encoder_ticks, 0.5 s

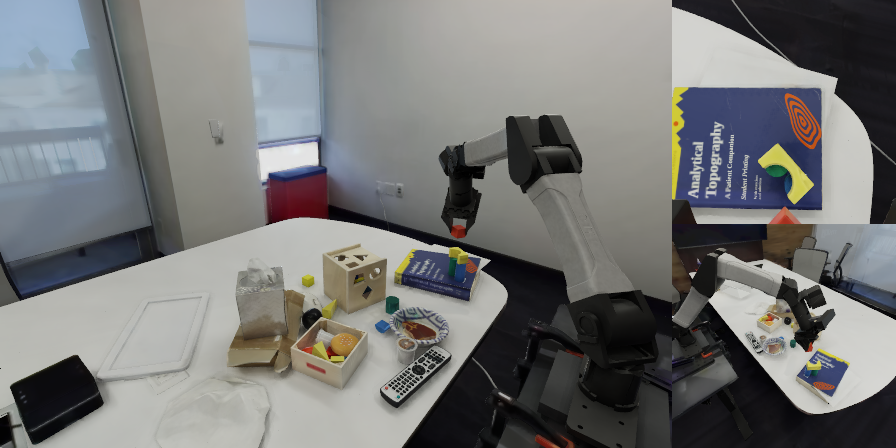R joints -42 136 116 -40 19 31, 383 -395 220, 12 -56 -82, -98 -21 0, 37. Camera 42 539 602, 61 -71 -36, -76 -65 -2
1568,3598,3372,1591,2269,2397,37

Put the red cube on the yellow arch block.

1563,3616,3398,1578,2269,2397,26
